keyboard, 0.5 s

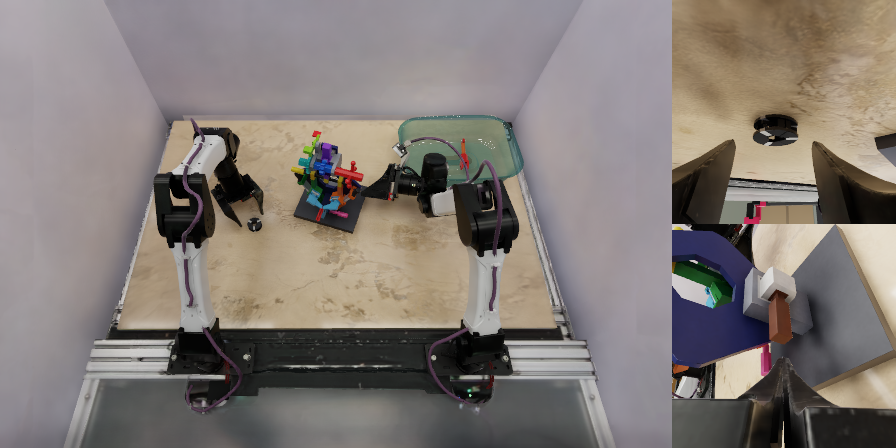R 86 882 593, -96 13 27, 25 82 52, 0. L -242 921 536, 14 97 -20, 83 -1 56, 63. Camera 954, 0 87 48, 100 0 0

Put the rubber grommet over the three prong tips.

L> d2 f10 s3 x1
